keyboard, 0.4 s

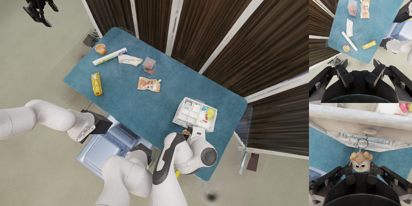R 212 826 -14, 1 98 22, 98 4 -20, 51. L -476 459 527, 0 100 0, -15 0 -99, 85. Camera 976, 0 97 24, 100 0 0

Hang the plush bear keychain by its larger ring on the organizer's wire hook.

R> d2 f12 w8 i3 e3 l1 x40
